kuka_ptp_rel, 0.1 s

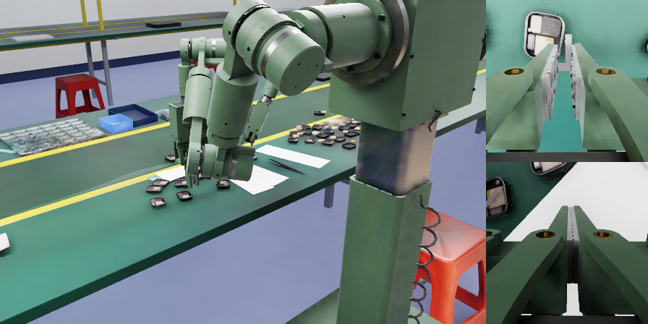R joints 152 -112 18 48 60 -65 -157, 451 107 20, 8 46 -88, 66 -69 -30, 0. L joints -114 -95 126 -107 -13 129 -38, 409 294 53, 0 0 -100, -8 -100 0, 10. Camera -527 918 584, 70 -60 -39, -65 -76 0

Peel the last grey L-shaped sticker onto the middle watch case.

L: PTP_REL {A1 0.24, A2 0.59, A3 -0.33, A4 0.39, A5 -0.09, A6 -0.84, A7 0.55}
L: GRIP(6.7)
